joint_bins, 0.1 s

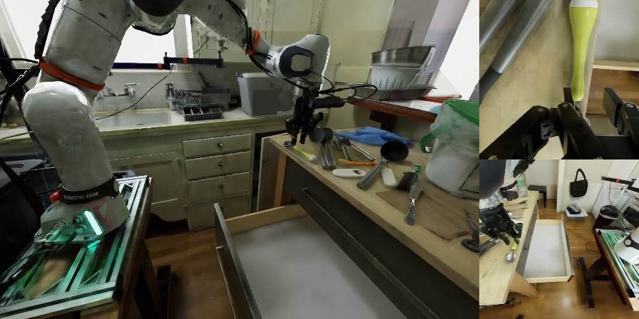R joints 22 32 -19 -90 12 118 -99, 681 83 52, -2 0 -100, -99 -14 2, 37. Camera 278 -541 317, 24 86 -44, 97 -25 2

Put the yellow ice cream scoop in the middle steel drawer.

128 130 128 127 129 131 128 106
